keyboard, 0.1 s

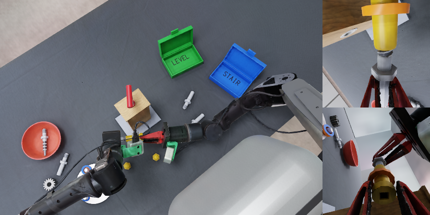R -59 787 124, -98 -13 -15, 9 -97 20, 25. L -156 775 113, -14 86 49, 2 50 -87, 14. Camera 919, 0 96 28, 100 0 0

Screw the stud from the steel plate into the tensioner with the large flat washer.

R> k11 q1 l2 x19 L> x14
